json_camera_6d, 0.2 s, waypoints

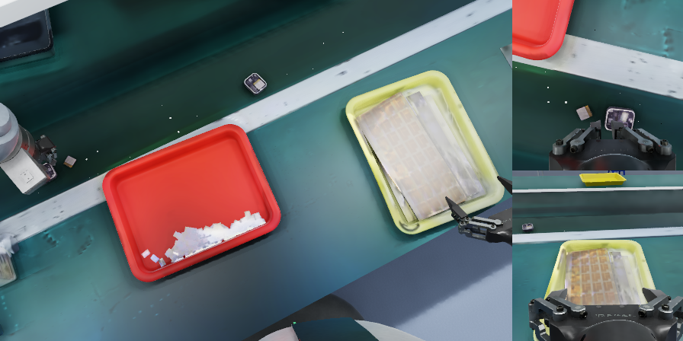R 390 30 828, -30 -58 76, 93 -35 9, 103. L -426 -10 940, -12 15 98, -76 62 -19, 16. Camera 938, 0 -28 -96
{"right": {"position": [0.390, 0.030, 0.828], "rotation": [-0.211, -0.733, -0.647, 0.932, -0.351, 0.094], "gripper": 0.103}, "left": {"position": [-0.426, -0.010, 0.940], "rotation": [0.639, 0.768, -0.041, -0.760, 0.623, -0.186], "gripper": 0.016}}

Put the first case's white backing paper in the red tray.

{"right": {"position": [0.390, 0.030, 0.828], "rotation": [-0.211, -0.733, -0.647, 0.932, -0.351, 0.094], "gripper": 0.103}, "left": {"position": [-0.430, -0.006, 0.936], "rotation": [0.581, 0.812, -0.057, -0.808, 0.567, -0.161], "gripper": 0.014}}
